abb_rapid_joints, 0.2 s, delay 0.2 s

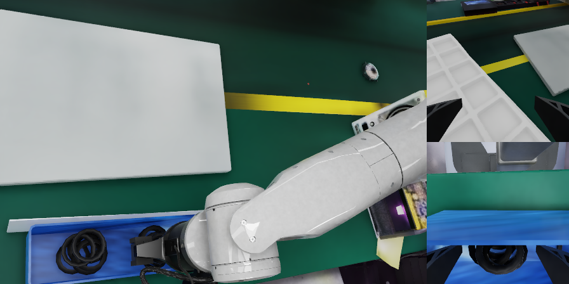R joints -3 -58 -34 -135 -19 20 67, 174 -61 54, 0 1 -100, 3 100 1, 81. L joints 122 -79 -153 -120 1 29 -83, 261 411 155, 76 -33 -56, -39 -92 1, 90. Camera 146 188 717, 27 -47 -84, -14 -88 45
T_ROB_R: MoveAbsJ [-3.2,-58.4,-33.6,-135.2,-19.4,20.3,66.7], vmax, fine, tool0;
T_ROB_R: g_MoveTo 81.4;
T_ROB_L: MoveAbsJ [121.8,-79.0,-152.5,-119.8,0.7,28.8,-82.7], vmax, fine, tool0;
T_ROB_L: g_MoveTo 89.8;

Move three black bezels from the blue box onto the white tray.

T_ROB_R: MoveAbsJ [-4.0,-59.4,-35.0,-133.5,-20.1,20.1,65.7], vmax, fine, tool0;
T_ROB_R: g_MoveTo 39.7;
